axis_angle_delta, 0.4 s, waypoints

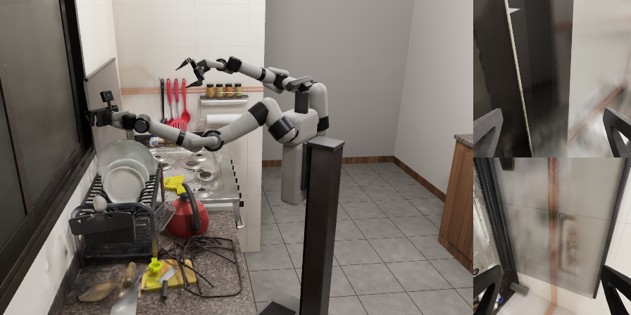R 574 157 538, 68 56 -47, 35 32 88, 89. L 693 564 437, 100 -3 7, -3 -100 0, 89. Base. Camera -825 1598 870, 57 -75 -34, -80 -60 0

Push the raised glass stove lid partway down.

right position: 0.0 0.0 0.0; gripper: 9.0
left position: 0.7 0.1 0.0; rotation: 0.24 0.34 0.91 0.4
